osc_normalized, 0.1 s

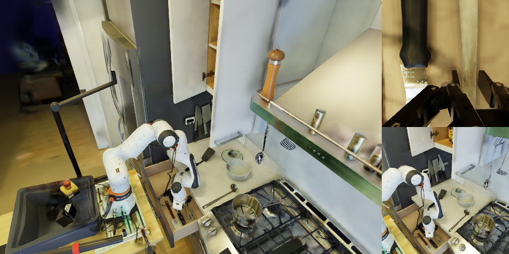R 389 -69 -165, 24 19 -95, 97 0 25, 32. Camera -19 -980 1290, 36 72 -59, 89 -45 0

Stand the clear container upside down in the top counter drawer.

[0.000, 0.000, 0.000, 0.000, 0.000, 0.000, 0.30]
